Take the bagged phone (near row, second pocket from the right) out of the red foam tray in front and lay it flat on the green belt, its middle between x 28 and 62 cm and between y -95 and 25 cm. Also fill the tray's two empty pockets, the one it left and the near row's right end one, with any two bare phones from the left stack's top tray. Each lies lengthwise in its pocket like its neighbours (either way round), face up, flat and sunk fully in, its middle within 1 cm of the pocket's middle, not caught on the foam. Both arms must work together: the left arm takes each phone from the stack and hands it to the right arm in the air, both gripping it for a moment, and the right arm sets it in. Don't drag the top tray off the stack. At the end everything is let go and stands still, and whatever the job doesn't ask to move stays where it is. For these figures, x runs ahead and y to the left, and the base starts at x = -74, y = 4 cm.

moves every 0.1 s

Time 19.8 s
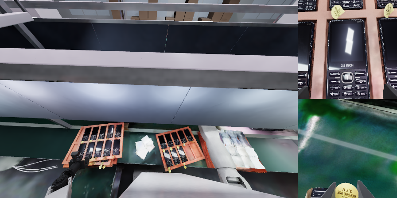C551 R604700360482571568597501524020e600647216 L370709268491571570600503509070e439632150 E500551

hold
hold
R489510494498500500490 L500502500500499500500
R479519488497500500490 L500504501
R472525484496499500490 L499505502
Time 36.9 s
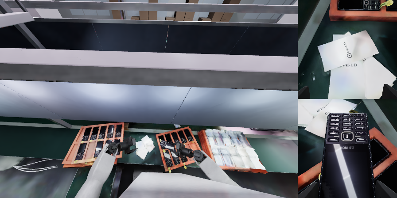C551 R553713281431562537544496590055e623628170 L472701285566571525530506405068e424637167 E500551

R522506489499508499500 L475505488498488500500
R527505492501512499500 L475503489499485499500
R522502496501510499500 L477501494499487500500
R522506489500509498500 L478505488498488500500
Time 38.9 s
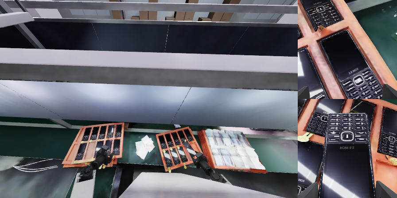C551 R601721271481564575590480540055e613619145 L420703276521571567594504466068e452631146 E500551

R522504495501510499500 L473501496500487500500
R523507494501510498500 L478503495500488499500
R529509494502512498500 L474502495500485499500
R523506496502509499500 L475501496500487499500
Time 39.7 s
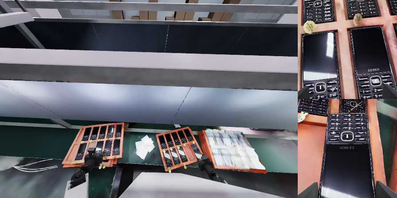C551 R617729266499563578595476521055e607622144 L398704273496571570600505500068e459633149 E500551

R507507505 L485509498500494499500
R506506505e495507505 L487511498500495499500e491501502
R504505504501500499500e494506504 L488507499500496500500e489500500
R502504503 L489506498499498500500
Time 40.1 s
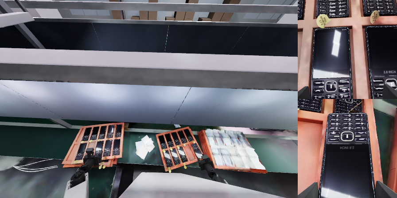C551 R619732267500562578595475520055e606624146 L394708273493571570600503507068e458635150 E500551

R501504502 L490505498499498500500
R502503502 L491505497500497500500
R502503503 L493504499
R502503502 L493504500500497500500e492499499
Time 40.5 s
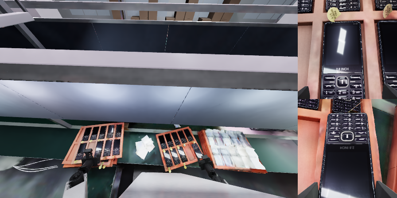C551 R620733268501562578595475519055e605625147 L390710271490571570599504510068e457635151 E500551

R501503503 L493504499e490498497
R501501502 L496502499
R500499502 L497501498
R500499502 L499501497
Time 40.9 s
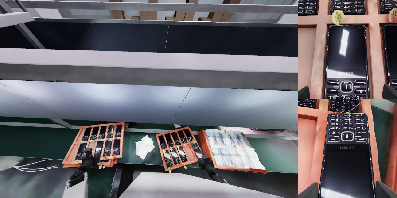C551 R621734268501562578595474519055e605625147 L389710273489571570599504511068e455635151 E500551

R499499502 L500502497
R499499502 L499502497
R500499502 L500501498
hold
hold
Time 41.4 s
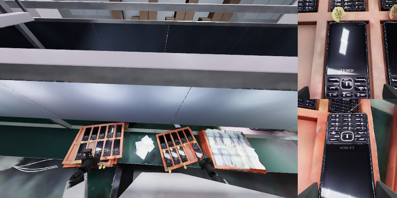C551 R621734268501562579595474519055e605626148 L389710272489571570599504511069e455635151 E500551

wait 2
R501505501498501499490 L500505500
R502510502496501499490 L500510501
R502512502496500500490 L499513501
R502510502498499500490 L500513502
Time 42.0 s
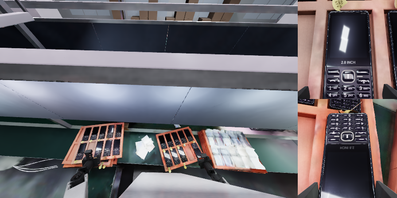C551 R621736270501564577595474520055e605627149 L389715270490572569599503512069e455635151 E500551

R503509501499498500490 L500509505e492501503
R501509500500497500490 L500507505e491500501
R500507502501498501490 L499505503
R498506503501498503490 L497505500
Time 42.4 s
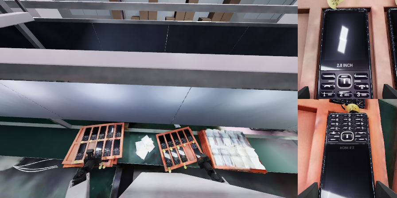C551 R622740270499564577594475522055e606628152 L390717271490571569599503511069e453635152 E500551

R498505504500499505490 L499506500
R498504506499500505490 L499507500
R498503505500500503514 L498505501
R498501502500500501509 L499504501
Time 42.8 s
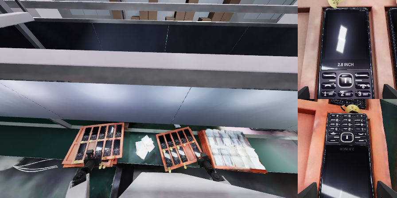C551 R622741272496563577595479522060e606630154 L390718271490570571599503511069e452635152 E500551

R499501500500500501506 L499504501
R499502498 L499504501
R499502498 L499504501
R499501498 L499504501
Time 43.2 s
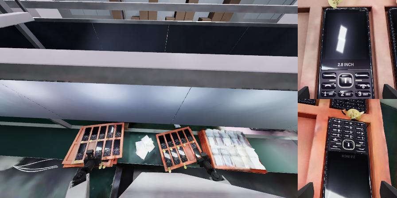C551 R621740272495563578595479523064e606630154 L390718271490570571599503511069e452635152 E500551

R494491496 L499504501499500500492
R490483495 L498504501499500501492
R489480494 L498504501499500501494
R495491493 L499503500
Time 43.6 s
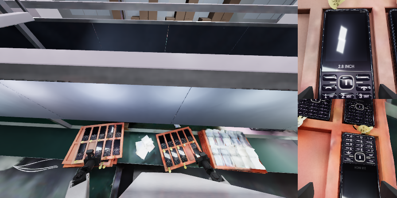C551 R616735272493562578595481524064e606627150 L389718272491570571599503511061e452635152 E500551

R498493494 L500503500499500500492
R498492497 L499503499499500500492
R497489498 L501504499499500500494
R497492497 L501504499
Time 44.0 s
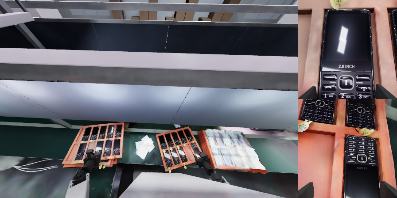C551 R614731271493563578595481524064e606626148 L389718272490570571599503511055e452635152 E500551

R498494496 L501503499e496499498
R499495496 L501503499e495498498
R499494498 L501503499499500500507
R499494497 L501503499
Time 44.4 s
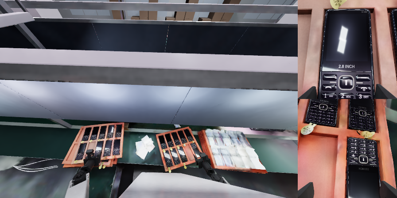C551 R613729271494563578595481524064e606624146 L389718272490570571599503511055e451635152 E500551

R500496497e494499495 L502503499499500500490
R501499498e495500497 L501503499
R501501498 L501503499
R501501498 L501503499
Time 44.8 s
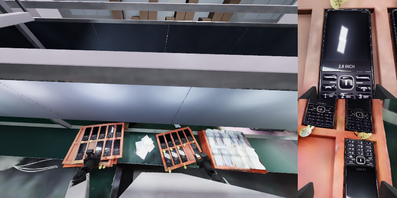C551 R614728271495562578595480522064e605624145 L389718272490570571599504511055e451635152 E500551

R502501499 L501503499
R501501499 L501503499
L502503499
L501503499
L501503499
L501503499
L502503499
L501503499
L501503499
L501503499
L501503499
L501503499
L501503499
L501503499
R493495501499497500500 L501499501499500500506
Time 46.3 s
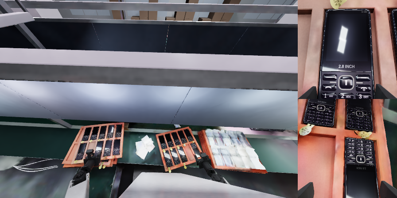C551 R613728270495563577595480523064e605624145 L389718272490570570599503511055e451635152 E500551

R486491502499494501500 L501495503
R482487503500493501500 L501491503
R482487503500493501500 L501487503
R481487502499493502500 L500484502
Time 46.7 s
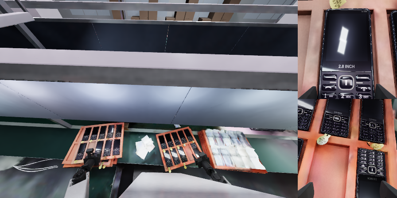C551 R607724271487564576593482531064e607622144 L389716272490572568599503512055e451635152 E500551

R482488502499493502500 L500482503
R482489503500492501500 L513479503502503500500
R480491504500492501500 L526477504502505500500
R480493504499492502500 L535477502501507500500
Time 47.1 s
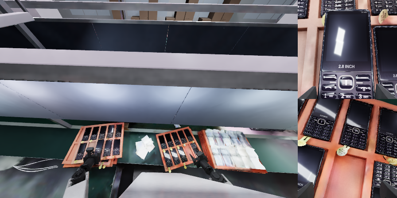C551 R599720272478564573590484541064e611620145 L395709274492571570600504507055e451633149 E500551

R488495503500495501500 L525486500501505499500
R486494504500494501500 L523492501501509500500
R480492505500491502500 L527496503500513501500
R480491506500491502500 L528495505501514500500
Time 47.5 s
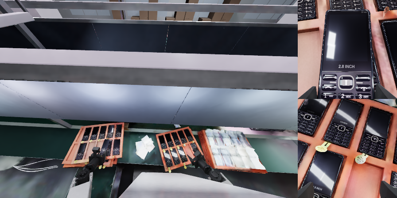C551 R592719272469565570586487550064e614620146 L407708274502572570600502494055e450630145 E500551

R482490508500492501504 L529494506501514500500
R478490507500491501500 L530495506501516501500e492497497
R480491506500492502500 L527495505501514501500e497499499
R480491506500492502500 L528495506502513500500
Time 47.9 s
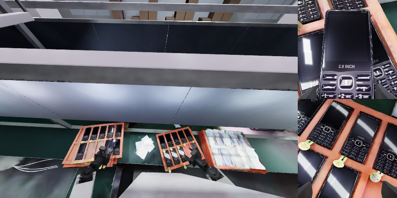C551 R584716274460564565580489559067e617620148 L417708275515572568597503475055e446629144 E500551

R479491506500491502500 L534495507502515500500
R482492506500492501500 L529495506501514500500
R481490508500492501500 L525494506501513501500
R478490507500490502500 L528495506501515501500e491501504
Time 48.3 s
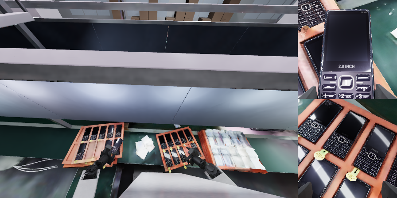C551 R576713275452564559573492568067e620620152 L429708276527572564590503457055e442629145 E500551

R481491506500492502500 L529495505502514500500e495502504
R482491508501492501500 L530495507502513499500
R478490506500491501500 L533495509502516500500
R480491506500492502500 L527495509502514500500
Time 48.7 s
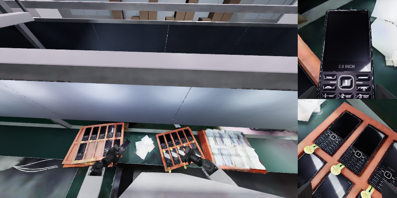C551 R568710276443564552564494576067e622621156 L443709277540572557580502440055e438629146 E500551

R482490508501492502500 L525494509502513500500
R479490507500491502500 L529495508501515501500
R482492506500492501500 L530496506501514500500
R482491508500492501505 L528494509502514500500
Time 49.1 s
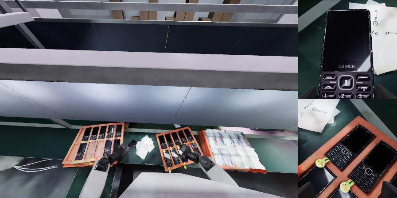C551 R560708278437563545556496583068e624623161 L454709278550572549568502427055e432630150 E500551

R479490507500491502505 L528494510502516500500
R481491507500492502500 L528495508502514499500e490507516
R481490509501492502500 L527494510502513500500e491508517
R479490507500491501500 L530496509502515500500
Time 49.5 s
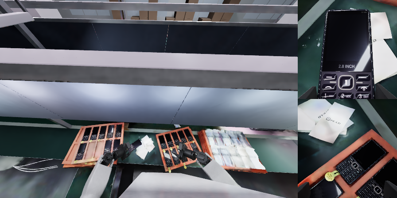C551 R552705279430561536545499589071e625625166 L465709280558572538553503415055e428633156 E500551

R482491506500493501500 L531495506501514499500
R482490508501492502500 L526494510502513500500
R479491506500491502500 L528495510502515501500
R482491507500492501500 L528495508501514500500
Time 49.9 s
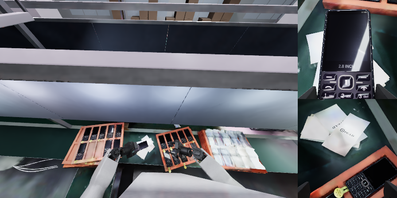C551 R544702280425560527534501594071e625628172 L478709280564572526534503406055e424636165 E500551

R483490510501493501500 L527494510502514499500
R478490507500491502500 L529495510502515500500
R480491506500492502500 L526496508501513500500
R481493509501493502500 L526494510502513499500
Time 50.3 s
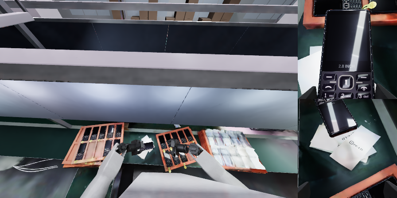C551 R536699281421559518524502597071e625631179 L489709282568572514517503401055e423640174 E500551

R479495507500493502500 L526495509502513499500
R478496505500493502500 L527496508501513499500
R486495506501496501500 L515495508501507500500
R490500506 L512494508502506500500
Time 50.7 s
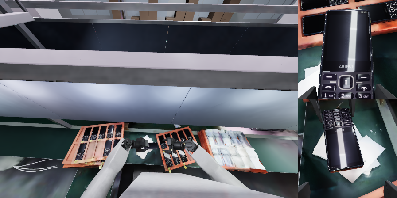C551 R530697283419557512516502599071e622634184 L497709284570572504503503400055e424643183 E500551

R490504503 L513495505501507499500
R489506501 L516496502500507499500
R489504500499499501500 L512496505501505499500
R493502503 L510495505502504499500
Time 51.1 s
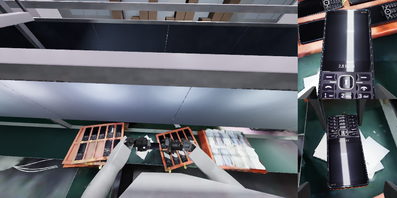C551 R526700282419557511516503599071e620636185 L502709284570572499495503400055e424644187 E500551

R495501505 L510495504501505499500e498502511
R494502503 L510496502501505499500e498502511
R493503501 L509495503501504499500
R493502500 L506495504501503499500
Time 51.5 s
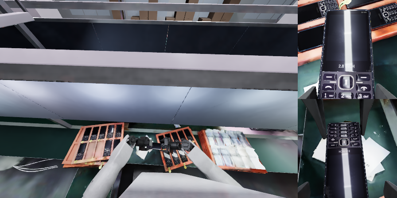C551 R525701283419558511515503599071e619637186 L505709284570572496490504401055e424645190 E500551

R495500501 L504496503
R498499503 L503496501
R499499502 L502497500
R499500502 L502497500
L502496500
L502496500
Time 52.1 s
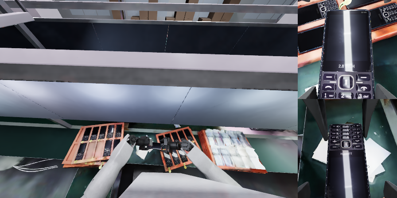C551 R524701283419557511515503599071e618637186 L506709285570572495489504401055e425645191 E500551

R499499501 L501497500
L501498500
hold
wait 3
R498505500500499501500
